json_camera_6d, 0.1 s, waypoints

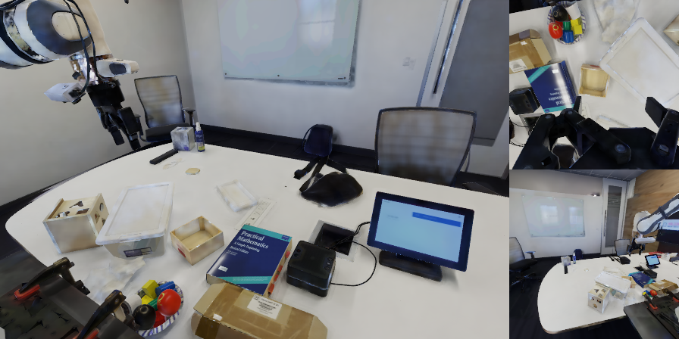R -329 -60 659, 15 87 46, -77 -19 61, 87. Camera 647, -3 -89 -46
{"arm": {"position": [-0.329, -0.060, 0.659], "rotation": [-0.625, 0.448, -0.640, -0.766, -0.193, 0.613], "gripper": 0.087}}

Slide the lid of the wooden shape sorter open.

{"arm": {"position": [-0.405, -0.042, 0.736], "rotation": [-0.759, 0.377, -0.531, -0.643, -0.303, 0.703], "gripper": 0.087}}
